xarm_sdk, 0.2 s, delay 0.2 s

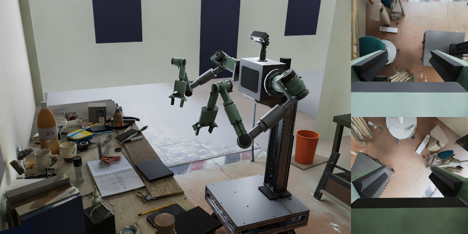R 484 -411 143, 20 13 -97, 54 -84 0, 75. L 504 150 150, 3 -38 -92, -100 -7 0, 75. Base. Head 0 45. Camera 1182 1706 870, -29 -89 -34, -95 31 0
right.set_servo_cartesian([484.0, -410.8, 143.4, -179.8, -13.8, 32.5])
right.set_gripper_position(850)
left.set_servo_cartesian([503.9, 150.0, 149.9, -179.8, -22.4, -86.3])
left.set_gripper_position(850)
base.move(0.0, 0.0, 0.0)
head.move(0.0, 44.8)

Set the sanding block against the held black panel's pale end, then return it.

right.set_servo_cartesian([483.9, -410.9, 143.2, -179.8, -13.8, 32.5])
left.set_servo_cartesian([503.9, 149.7, 149.7, -179.9, -22.3, -86.3])
base.move(19.5, 4.7, 0.4)
